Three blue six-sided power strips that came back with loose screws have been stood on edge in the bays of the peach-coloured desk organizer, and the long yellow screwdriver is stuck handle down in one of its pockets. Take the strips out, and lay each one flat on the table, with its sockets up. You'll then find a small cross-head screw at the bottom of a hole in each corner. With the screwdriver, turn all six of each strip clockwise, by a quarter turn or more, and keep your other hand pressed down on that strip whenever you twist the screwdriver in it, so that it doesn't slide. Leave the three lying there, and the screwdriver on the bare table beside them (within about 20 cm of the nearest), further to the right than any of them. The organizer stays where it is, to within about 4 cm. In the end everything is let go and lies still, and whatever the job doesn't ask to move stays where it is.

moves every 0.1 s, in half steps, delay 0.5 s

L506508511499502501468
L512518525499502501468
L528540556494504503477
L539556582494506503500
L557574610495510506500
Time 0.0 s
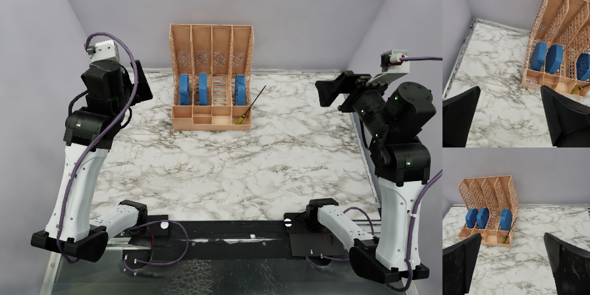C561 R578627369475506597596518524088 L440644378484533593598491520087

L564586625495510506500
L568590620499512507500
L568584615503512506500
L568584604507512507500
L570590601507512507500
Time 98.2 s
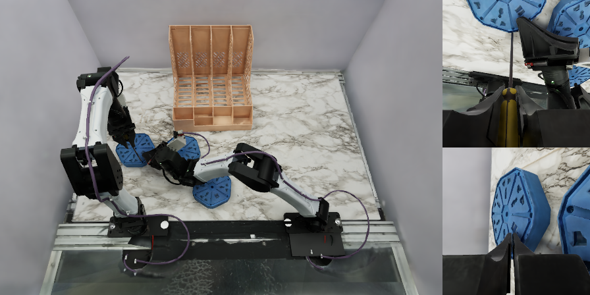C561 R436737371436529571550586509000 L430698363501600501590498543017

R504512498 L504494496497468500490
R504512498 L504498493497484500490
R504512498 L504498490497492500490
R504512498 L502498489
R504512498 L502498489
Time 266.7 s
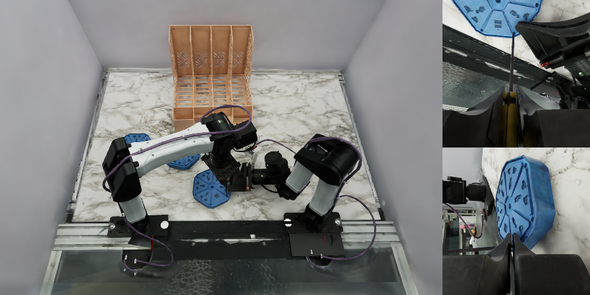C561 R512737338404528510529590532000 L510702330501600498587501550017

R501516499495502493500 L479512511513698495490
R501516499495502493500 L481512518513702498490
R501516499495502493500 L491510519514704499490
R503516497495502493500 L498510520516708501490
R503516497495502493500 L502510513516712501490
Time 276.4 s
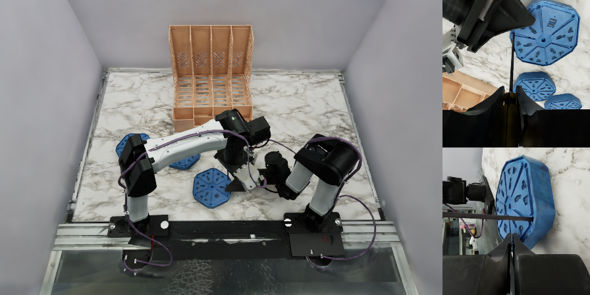C561 R512737338404528510529590532000 L509702344512599498419509442017

R510426495502498507500 L469430504490380469490
R513424495505496513500 L473428502490382466490
R534414510514502508500 L474430498492392468490
R557404520521506503500 L477430498492400468490
R563394564539516490500 L481434496493412469490
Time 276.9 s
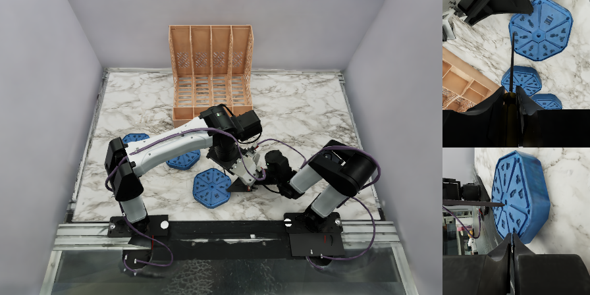C561 R515737337407535511537589528000 L504695343519598504438515423017

R556392604554524477500 L484438496495420470490
R526416587543516480500 L488446495499444475490
R508444556529508489500 L494450495503466479490
R494460524518500501500 L497454497506482481490
R484452520516498509500 L497456500508490486490
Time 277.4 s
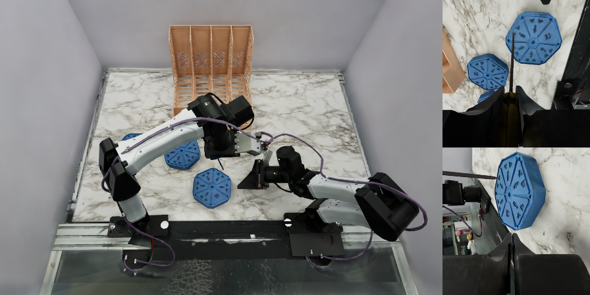C561 R525728339410539520544585529000 L501690345524596511499512401017

R476436526520498516500 L497456500508492486490
R473428529522498520500 L497456500509494484490
R470426529522498520500 L497462500509496487490
R473432527521498519500 L496474502507498490490
R477444522516498518500 L500488503504500496490
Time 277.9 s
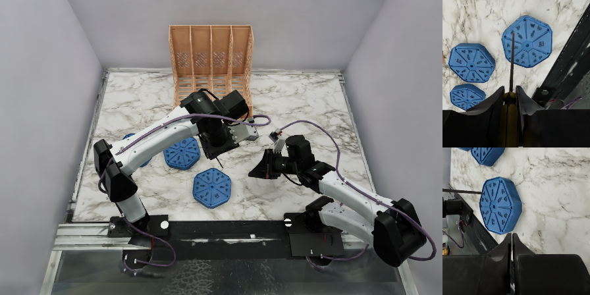C561 R534724347421551532561572534000 L500687345525596514526507404017

R484464515512498514500 L504502504
R488480508507498510500 L504508504
R492488503505498507500 L506508503
R496496502 L506508503
L506508503
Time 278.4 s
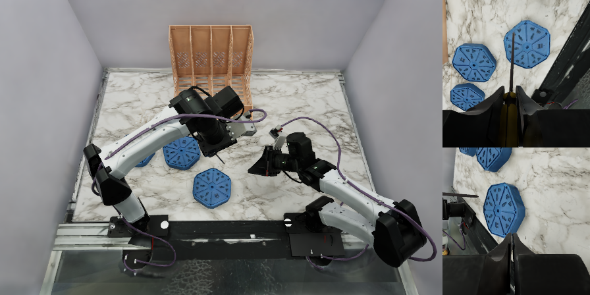C561 R533719350419548535559572538000 L499681345531593518529509405017

R501506499 L504506501
R503508497
R503510497
R503510497
R503510497
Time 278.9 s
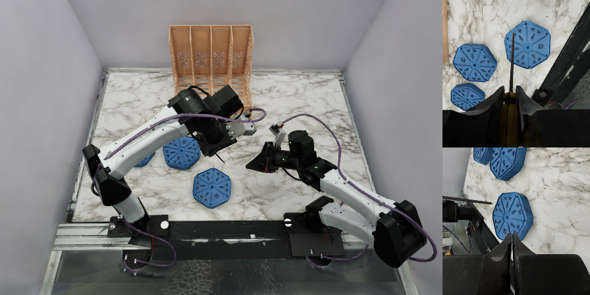C561 R531715352416541536554573542000 L499681345531593518530509405017

R503510497
R503508497
R503508497
R538486532515514478500 L531492537519486488490
R571462568531528461500 L562486574539470476490
R611434586543538442500 L602472605559454459490
R638410592553542431500 L629464617572442449490
R659418557545540422500 L649452610575432433490
R671438527533538414500 L656438606575422419490
R661456502521534419500 L650434585567416404490
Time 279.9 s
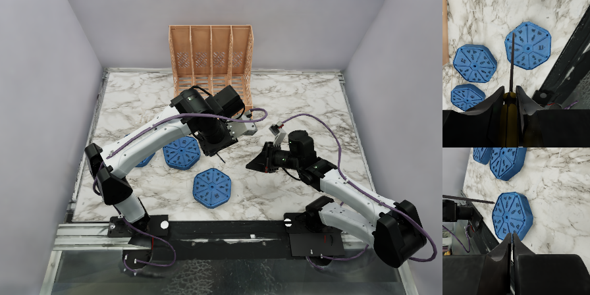C561 R532715353418543538556571542000 L501682347532592521532511406017

R647464491513530424500 L643428567562412391490
R617478486506522440500 L617436535553412383490
R591482487502518453500 L595440512546414376490
R562488489502512469500 L560458488535418374490
R539492493501508479500 L537470472526422374490
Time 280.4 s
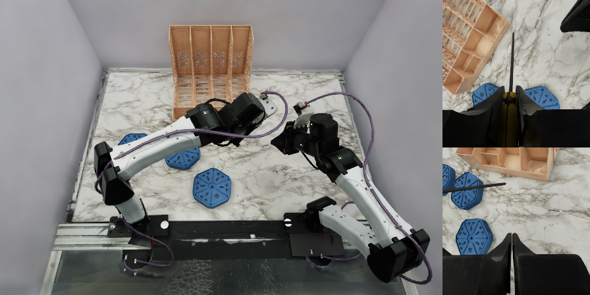C561 R558693367450550571587529540000 L527675364542558569568530433017

R525490496501506487500 L519498453517436388490
R518486498502506491500 L512520437510450403490
R517484499504504493500 L507560433505470436490
R516482501505504494500 L509588435501486463490
R513484501504504496500 L498614458501494490490
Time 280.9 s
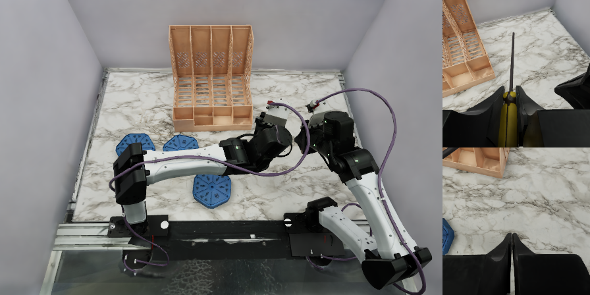C561 R572690365470558576594506533000 L547671364528513595596491473017

R508490500 L488632478500496508490
R506496500 L469658493500496527490
L455676496500496541490
L446686496499496548490
L443686497499496554490
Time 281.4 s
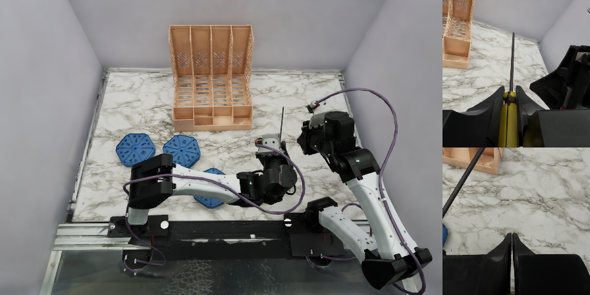C561 R573689365472558576595503532000 L551679352515501599591460486017

L449662496499498548490
L452638496499498543490
L460600496501498531490
L467572497501498523490
L472554498501498517490
